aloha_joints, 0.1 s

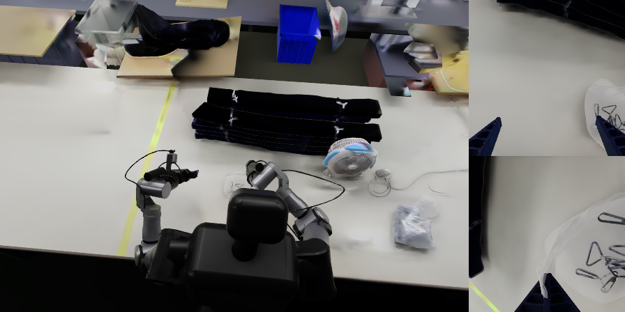R joints -51 -22 35 -96 -27 80 37, 500 -6 146, 53 19 -82, -80 -21 -57, 2. L joints -12 25 23 -125 48 86 79, 443 275 218, 72 -30 -63, -7 -93 35, 90. Camera -188 20 1343, 55 3 -84, 8 -100 1
[-0.212, 0.439, 0.408, -2.177, 0.831, 1.510, 1.380, 0.87, -0.892, -0.376, 0.608, -1.673, -0.463, 1.400, 0.639, 0.02]

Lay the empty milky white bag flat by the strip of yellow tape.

[-0.296, 0.396, 0.428, -2.152, 0.849, 1.596, 1.177, 0.77, -0.792, -0.410, 0.662, -1.871, -0.332, 1.400, 0.708, 0.00]
